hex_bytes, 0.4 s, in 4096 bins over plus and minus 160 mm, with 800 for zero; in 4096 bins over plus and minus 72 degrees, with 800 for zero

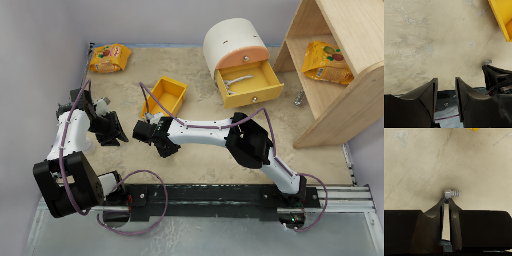R -95 858 341, -7 93 36, 90 -10 42, 8. L -271 789 359, 27 93 26, 89 -34 30, 33. Camera 879, -1 89 46, 100 1 0

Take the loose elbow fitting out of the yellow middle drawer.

80C8097D780A802805B998027FA802803801806A1F
